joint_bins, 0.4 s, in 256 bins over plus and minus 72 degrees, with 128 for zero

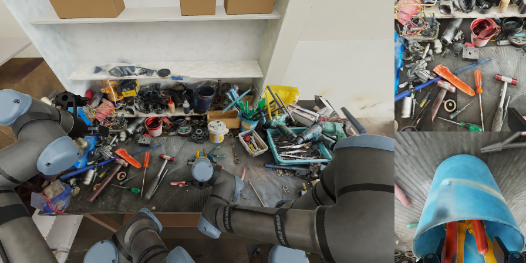R joints -24 -89 -137 -28 57 -114, 427 -32 123, 58 -1 -81, 7 100 4, 58. L joints -43 -53 -111 -86 70 41, 370 370 421, 47 1 -88, 2 -100 0, 87. Camera -42 -29 923, 65 2 -76, 1 -100 -2

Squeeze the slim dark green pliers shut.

121 147 149 86 147 146 168 128 128 128 128 128 128 255
